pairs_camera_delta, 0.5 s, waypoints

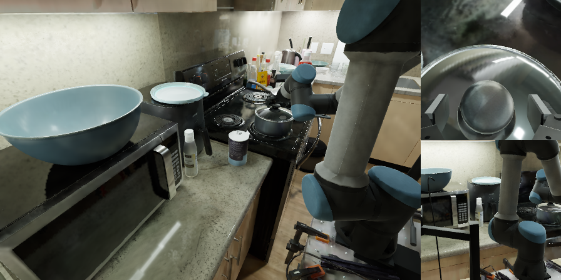R 324 -171 997, -3 23 97, 100 -3 4, 66. Camera 533, 0 -85 -53

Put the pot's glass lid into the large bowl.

position x=+0 y=+0 z=+8 rotation rx=+0.2 ry=+0.0 rz=+0.0 grip=-40
